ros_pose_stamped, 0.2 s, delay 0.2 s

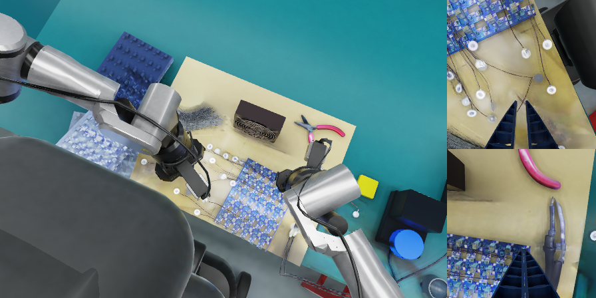R 314 -241 26, 21 2 -98, 9 -100 0, 0. L 232 28 37, -12 -23 -97, -89 46 0, 12. Camera 147 -111 893, 20 9 -98, 41 -91 0
right_pose: {position: {x: 0.3138, y: -0.2405, z: 0.0265}, orientation: {x: -0.993, y: -0.045, z: -0.105, w: 0.004}}
right_gripper: {position: 0.0000}
left_pose: {position: {x: 0.2324, y: 0.0279, z: 0.0371}, orientation: {x: 0.515, y: -0.847, z: 0.067, w: 0.112}}
left_gripper: {position: 0.0124}

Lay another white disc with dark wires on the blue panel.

right_pose: {position: {x: 0.3118, y: -0.2406, z: 0.0245}, orientation: {x: -0.994, y: -0.045, z: -0.101, w: 0.004}}
left_pose: {position: {x: 0.2488, y: 0.0404, z: 0.0354}, orientation: {x: 0.448, y: -0.884, z: 0.059, w: 0.118}}
left_gripper: {position: 0.0130}
